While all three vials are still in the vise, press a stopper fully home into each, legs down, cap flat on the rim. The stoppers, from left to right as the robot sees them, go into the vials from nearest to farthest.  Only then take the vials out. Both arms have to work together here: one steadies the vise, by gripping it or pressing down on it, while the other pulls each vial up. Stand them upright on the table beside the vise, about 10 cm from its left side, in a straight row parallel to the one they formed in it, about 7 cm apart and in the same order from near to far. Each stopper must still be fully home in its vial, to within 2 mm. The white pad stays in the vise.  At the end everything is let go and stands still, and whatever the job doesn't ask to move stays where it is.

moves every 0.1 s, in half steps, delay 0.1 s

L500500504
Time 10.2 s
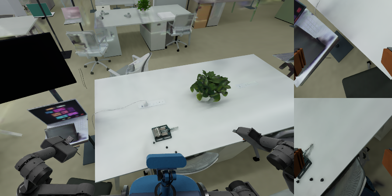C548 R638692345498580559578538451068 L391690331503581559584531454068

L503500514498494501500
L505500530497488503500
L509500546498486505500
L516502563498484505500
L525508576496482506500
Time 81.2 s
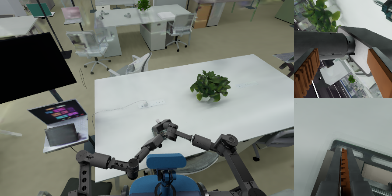C548 R518759400468582548583500556000 L524717360557535574444583504043

hold
R504506499495504504500
R513520495486516518500
R526534490471528535500
R541542484460538546500
R550542480452550553500
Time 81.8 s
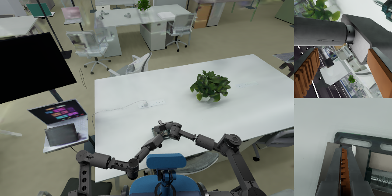C548 R522765397457581539588530536000 L524717360557535574444583504043

R555538476448554555500
R558526477451552551500
R554518479454548546500
R545510484464540535500
R529506491478524521500
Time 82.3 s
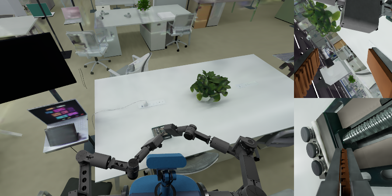C548 R535771391437571530567570476000 L524717360557535574444583504043

R512502498492508507500
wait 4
R500502500
R500504500
R503506501
R502506499
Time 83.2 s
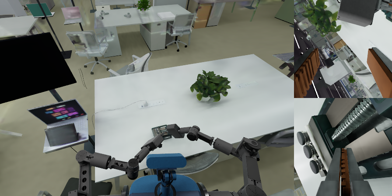C548 R536772390435570529564571471000 L524717360557535574444583504043

R500504500
R501504502
R500506500
R500506500
R500504500
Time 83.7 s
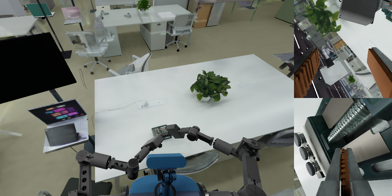C548 R537773390435570530564571470000 L524717360557535574444583504043

R500504500
R500506500
R500506500
R500504500
R500504500
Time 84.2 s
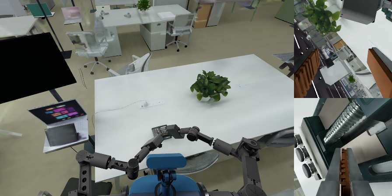C548 R537774390435570530564571470000 L524717360557535574444583504043

R500506500
R500506500
R500504500
R500504500
R500506500
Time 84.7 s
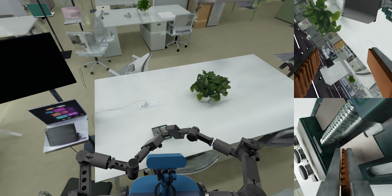C548 R537776390435570530564571470000 L524717360557535574444583504043

R500506500
R500504500
R500504500
R500506500
R500506500
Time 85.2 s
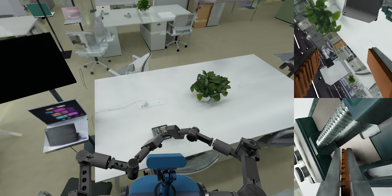C548 R537777390435570530564571470000 L524717360557535574444583504043

R499506498
R500504500
R500500500
hold
hold
hold
R500502500
R500502500
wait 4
L499500503497500499500
L500506511492496495500
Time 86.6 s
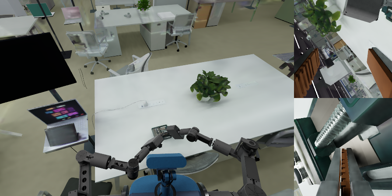C548 R537777391435570530564571471000 L524717360557535574444583504043

L502512523487490490500
L504520533482484486500
L505526541476478482500
L504532548470474477500
L503538552466472473500
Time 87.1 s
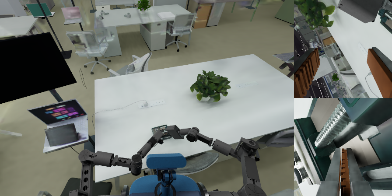C548 R537777391435570530564571471000 L524723370551542576460589478043

L502542555464468469500
L502544555462462468500
L501548553461458466500
L499550552462456463500
L498554550461454461500
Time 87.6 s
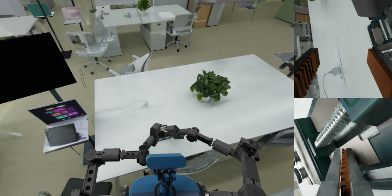C548 R537777391435570530564571471000 L524734383540553575499582443043

L498552544461452461500
L496554540463450461500
L494552534466448462500
L494552528468448463500
L494548524469450465500
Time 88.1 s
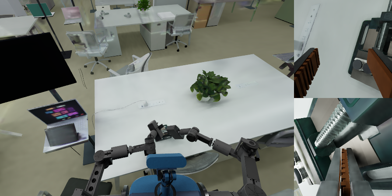C548 R537777391435570530564571471000 L521750395525567570561545435043

L493546520472452466500
L493542516475454469500
L495538510478458472500
L494532507482460475500
L495526504486468480500
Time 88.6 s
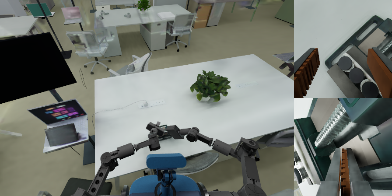C548 R537777391435570530564571471000 L519761399518575564590514459043

L497522503487474484500
L496516501491482488500
L500508500495490491500
L500502500499496496500
hold
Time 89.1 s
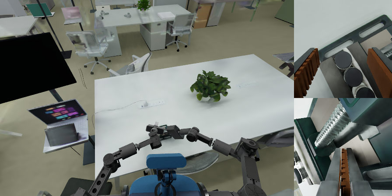C548 R537777391435570530564571471000 L518766399515579560597500475043

hold
hold
hold
L501506504500498500485
L501514504499498498485
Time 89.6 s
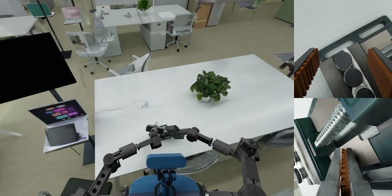C548 R537777391435570530564571471000 L518766399515578560597500476034

L503516501499500498494
L503516503
L501516504
L502514499
L500510500
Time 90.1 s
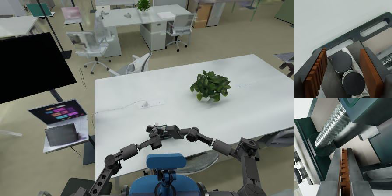C548 R537777391435570530564571471000 L519770400515579560597499476029

L500508500
L500504500
hold
L500500500498500501472
L500500500498500501472
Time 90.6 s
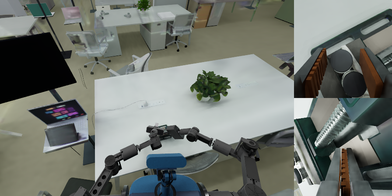C548 R537777391435570530564571471000 L519771400515579560597499476018

L502500499500500500483
L500500500500500500483
L500500500500500500483
L500494500
L500486500
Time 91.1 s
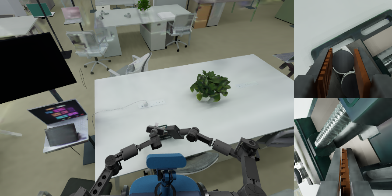C548 R537777391435570530564571471000 L519771400515579560597499476018

L500482500
L500480500
L498472501
L498464501
L493454498
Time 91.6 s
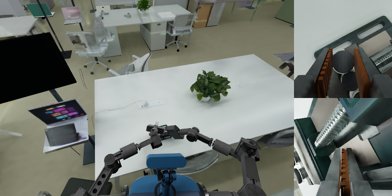C548 R537777391435570530564571471000 L519765399516579560597499476018

L486450497
L489470500
L496492501
hold
hold
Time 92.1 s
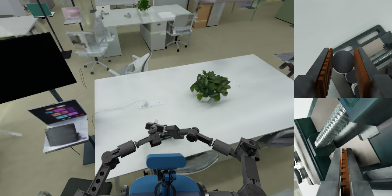C548 R537777391435570530564571471000 L517757399516578560597499476018

L478510504500494500490
L426536514498478501490
L371560520498464501490
L345570515501458502490
L353564508501462502490
L402542502501474502490
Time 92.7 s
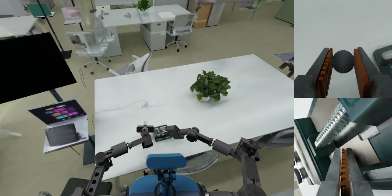C548 R537777391435570530564571471000 L487772402498579561600499506018

L460516501501490502490
L493504498
hold
hold
hold
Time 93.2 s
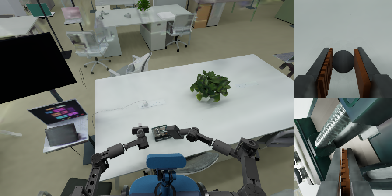C548 R537777391435570530564571471000 L482774402494579561599500510018

hold
L501506502
L501514502
L500516500
L500514500
L500510500
L502508499
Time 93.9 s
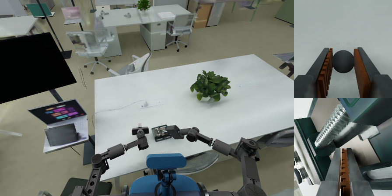C548 R537777391435570530564571471000 L481777402494579561599500510018

L502504499
hold
L500500500500500500514
L500500500502500499510
hold
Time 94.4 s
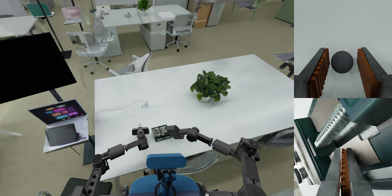C548 R537777391435570530564571471000 L482777402494578562599500510030

hold
hold
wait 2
L500486500
L502472499
L506462498
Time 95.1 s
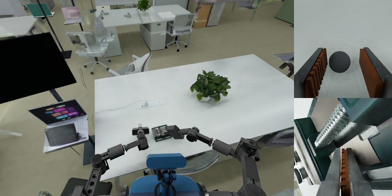C548 R537777391435570530564571471000 L482775402494578562599499510029

L509456496
L516448496
L519444495
L511466496
L504490499
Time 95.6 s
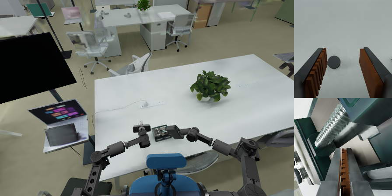C548 R537777391435570530564571471000 L485764401494578562599499510029

hold
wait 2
L520504496498506501500
L574510491494524502500
L628512480492544501500
L656510469493552498500
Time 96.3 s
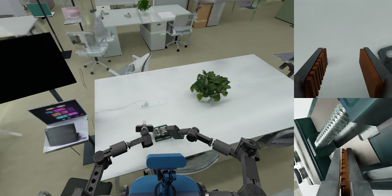C548 R537777391435570530564571471000 L499765399504581559600501492029

L644506467497546497500
L599502472499530498500
L538500487500512500500
L507500497
hold
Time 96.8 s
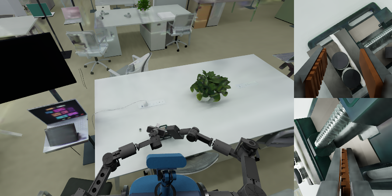C548 R537777391435570530564571471000 L520766394518581555595500469029

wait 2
L499508503
L497516503
L497520503499498498500
L497520503
L498518501
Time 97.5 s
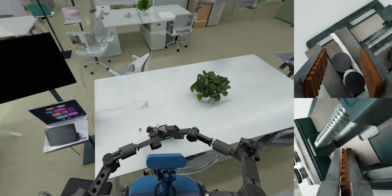C548 R537777391435570530564571471000 L520769395518581555595499469029

L500516500
L500512500
L500508500
hold
hold
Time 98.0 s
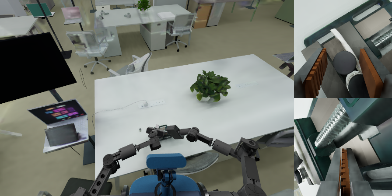C548 R537777391435570530564571471000 L520772395518581555595499470029

L500500500500500500472
L500500500500500500472
L500500500500500500483
L500500500500500500483
L500500500500500500483
L498492501
L500486500
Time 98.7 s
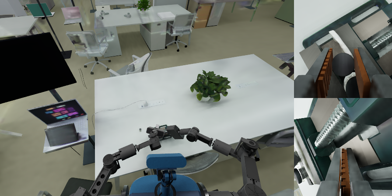C548 R537777391435570530564571471000 L520771395519581556595499470018

L500482500
L501480502
L498472501
L498462501
L491452499
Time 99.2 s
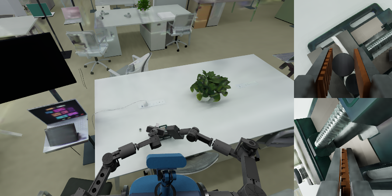C548 R537777391435570530564571471000 L520765395519581555595499470018

L486448497
L489468500
L498492501
hold
hold
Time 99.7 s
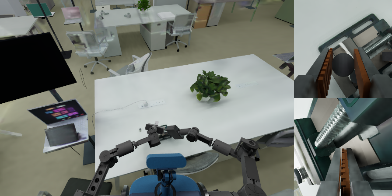C548 R537777391435570530564571471000 L518758395519581556595499470018

L491506499500498500490
L468522495498490501490
L438538490497482503490
L418548483497476503490
L404550475499472503490
L403546471501470502490
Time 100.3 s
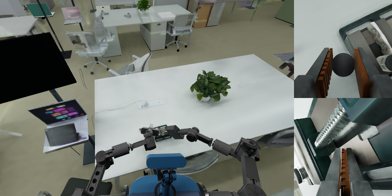C548 R537777391435570530564571471000 L504766391509582556599500485018

L412538472504472500490
L430528476504480499490
L457516484502488499490
L483506496
hold
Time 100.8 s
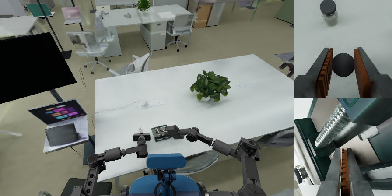C548 R537777391435570530564571471000 L486774385498581558600499504018

hold
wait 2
L500506500
L502514499
L502516499
L500514500
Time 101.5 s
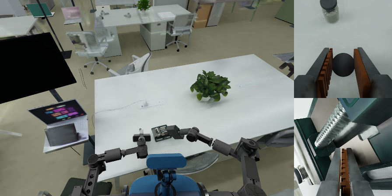C548 R537777391435570530564571471000 L486776385498581558600500504018

L500510500
L500508500
hold
hold
L500500500500500500514
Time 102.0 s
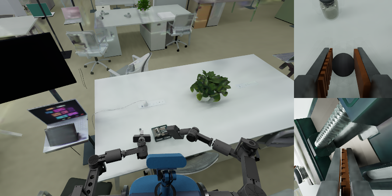C548 R537777391435570530564571471000 L486778385498581558600500504018

L500500500500500500510
hold
hold
hold
hold
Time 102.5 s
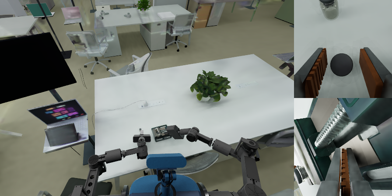C548 R537777391435570530564571471000 L486778385498581558600500504029

hold
L500486500
L502472499
L506460498
L509456496
L513450495
L517442495
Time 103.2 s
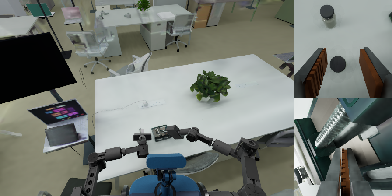C548 R537777391435570530564571471000 L488768384498581558600499504029

L512466498
L504492499
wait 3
L500500500
L504504499496506501500
L507510497494512502500
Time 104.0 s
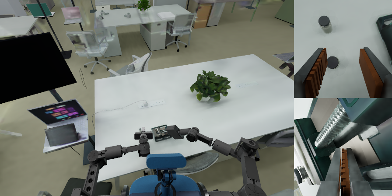C548 R537777391435570530564571471000 L490764384499581558600500503029

L511516496493516503500
L516518496489520504500
L519520495489526504500
L524520495488530502500
L528520494488532502500
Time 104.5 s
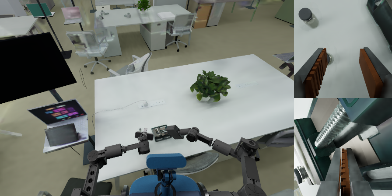C548 R537777391435570530564571471000 L494768382506586550598503482029

L530518495487534501500
L532516494489536498500
L535512495492536497500
L538508498495538493500
L539504500497538493500
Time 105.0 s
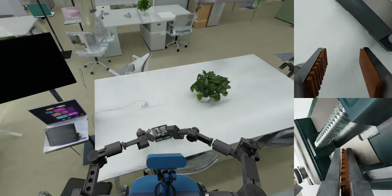C548 R537777391435570530564571471000 L503772381521590537586500450029

L537500503499536492500
L539494506502536489500
L537490507504534488500
L534486510506530487500
L533482513508526488500
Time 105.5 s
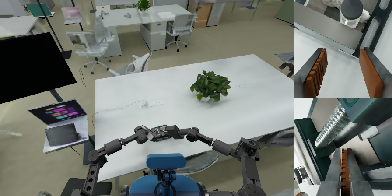C548 R537777391435570530564571471000 L514771383543586527561495421029

L529482514510524487500
L525482516510522487500
L522482517511518489500
L518482514510514492500
L513484512508510493500
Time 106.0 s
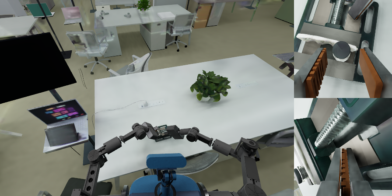C548 R537777391435570530564571471000 L520767387555579526546498411029

L510488509507508495500
L505494507503504497500
hold
hold
hold
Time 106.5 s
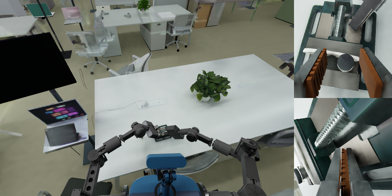C548 R537777391435570530564571471000 L521765389559577526541499409029

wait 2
L501508497
L501516497
L501518497
L501518497
L501520497
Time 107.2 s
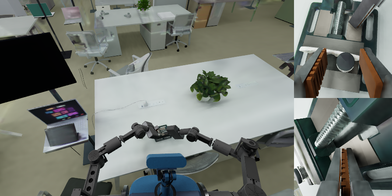C548 R537777391435570530564571471000 L522767389559576526541500409029

L501520497
L500516500
L500514500
L500512500
L500510500
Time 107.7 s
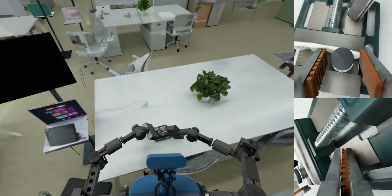C548 R537777391435570530564571471000 L522772388559576526541499409029

L500504500
hold
L500500500500502500484
L500500500500502500484
L500500500500500500494
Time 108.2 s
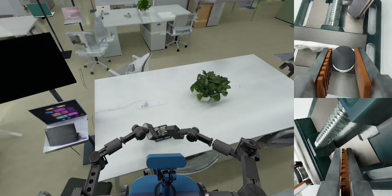C548 R537777391435570530564571471000 L522773388559576526541500409018

L500500500500500500495
L500500500500500500495
L500494500500500500505
L498486501
L498482501
L500480500
